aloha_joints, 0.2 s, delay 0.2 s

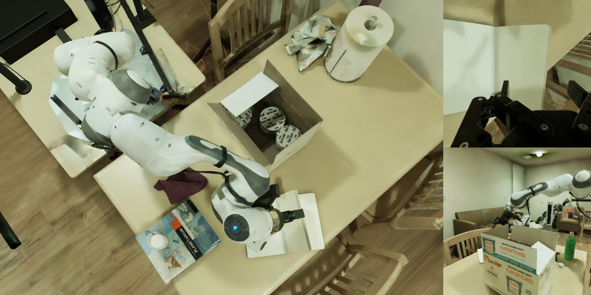R joints -24 49 39 -81 3 137 27, 783 157 181, 21 51 -83, 40 73 55, 87. Camera 737 -87 1401, -22 18 -96, 64 77 0
[-0.414, 0.856, 0.682, -1.412, 0.060, 2.397, 0.470, 1.00]

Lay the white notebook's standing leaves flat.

[-0.380, 0.946, 0.672, -1.320, 0.055, 2.403, 0.458, 1.00]
